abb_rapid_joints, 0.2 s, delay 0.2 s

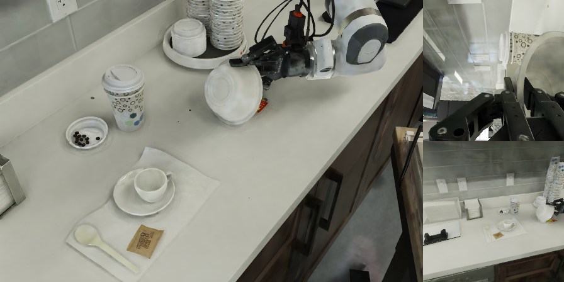R joints -29 27 -21 -143 113 83 105, 498 -208 128, 93 36 5, 5 2 -100, 12. Camera 407 663 754, 12 -70 -70, -99 -16 0
MoveAbsJ [-29.1,26.9,-20.9,-142.6,113.4,83.1,104.7], vmax, fine, tool0;
g_MoveTo 12.2;

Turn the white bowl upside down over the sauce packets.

MoveAbsJ [-26.7,17.7,-24.4,-145.9,106.1,100.3,109.0], vmax, fine, tool0;
g_MoveTo 54.0;
